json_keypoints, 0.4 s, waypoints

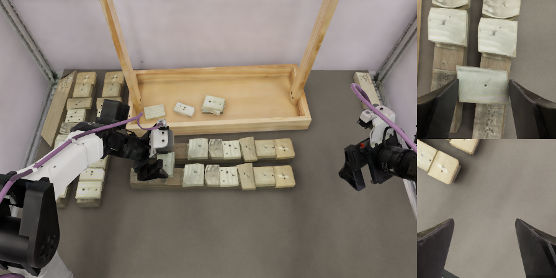R 312 -332 197, 60 35 -72, 51 -86 0, 80. L 362 133 98, 9 -78 -61, -100 -9 -3, 67. Camera -20 6 875, 51 1 -86, 1 -100 -1
{"right": {"points": [240.2, -374.6, 284.1, 286.3, -289.3, 197.5, 337.1, -375.4, 197.4]}, "left": {"points": [350.7, 226.6, 172.1, 318.6, 128.5, 97.1, 405.2, 136.7, 99.6]}}

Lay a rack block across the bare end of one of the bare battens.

{"right": {"points": [240.1, -374.5, 284.3, 286.2, -289.1, 197.8, 337.1, -375.2, 197.7]}, "left": {"points": [341.7, 216.1, 144.5, 323.4, 117.4, 74.9, 369.3, 119.8, 74.6]}}
